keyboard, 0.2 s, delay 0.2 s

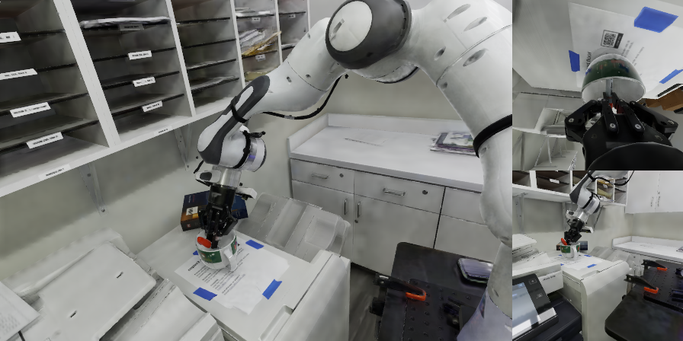R -196 525 620, -30 82 -48, 85 0 -53, 18. Camera 606, -6 45 89, 99 13 0

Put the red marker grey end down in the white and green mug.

> z26
